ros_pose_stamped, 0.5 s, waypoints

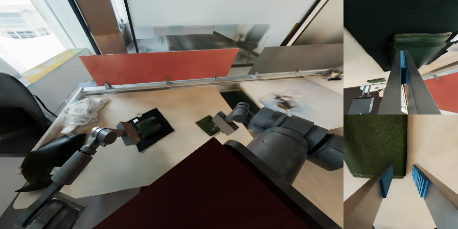R 169 -532 50, 13 0 -99, -99 0 -13, 33. L 452 -51 71, 17 -54 -83, 98 5 17, 0. Base. Head -34 50. Camera 46 -43 694, 53 -36 -77, -56 -83 0
right_pose: {position: {x: 0.1686, y: -0.5324, z: 0.0496}, orientation: {x: -0.707, y: 0.704, z: -0.047, w: 0.047}}
right_gripper: {position: 0.0335}
left_pose: {position: {x: 0.4522, y: -0.0514, z: 0.0706}, orientation: {x: 0.675, y: 0.677, z: -0.137, w: 0.261}}
left_gripper: {position: 0.0000}
base: {forward: 0.0000, left: 0.0000, turn_left: 0.000}
head: {pan: -0.593, tilt: 0.871}

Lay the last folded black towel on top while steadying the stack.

right_pose: {position: {x: 0.1721, y: -0.5412, z: 0.0305}, orientation: {x: -0.707, y: 0.704, z: -0.051, w: 0.047}}
right_gripper: {position: 0.0341}
head: {pan: -0.592, tilt: 0.872}
